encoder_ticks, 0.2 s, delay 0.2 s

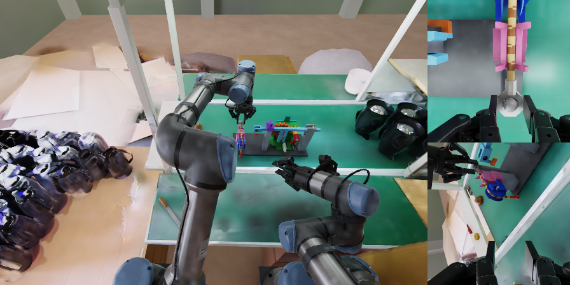R joints -81 -56 -155 -6 110 68, 360 -219 251, 69 46 -57, -40 -41 -82, 34. L joints -106 -135 -54 -82 89 163, 715 -113 145, -1 0 -100, 0 100 0, 30. Camera -85 -1 914, 65 2 -76, 3 -100 -1
1124,1405,287,1984,3301,2819,34,841,516,1429,1117,3066,3904,30

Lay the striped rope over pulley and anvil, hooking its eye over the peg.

1124,1405,287,1984,3301,2819,34,841,521,1417,1129,3064,3904,52
